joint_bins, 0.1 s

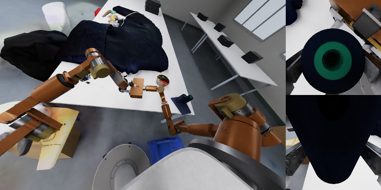R joints 132 -87 -71 -104 66 71 -60, 654 -161 184, 48 83 -30, 87 -50 1, 59. L joints -10 104 -40 -72 -44 87 -6, 657 -158 237, 12 -49 -87, -97 -25 1, 56. Base. Head -29 64. Camera 331 -23 703, 35 -42 -84, -40 -88 27

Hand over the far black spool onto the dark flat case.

128 128 128 128 127 128 128 148 128 128 128 127 128 128 128 206 128 128 128 128 128
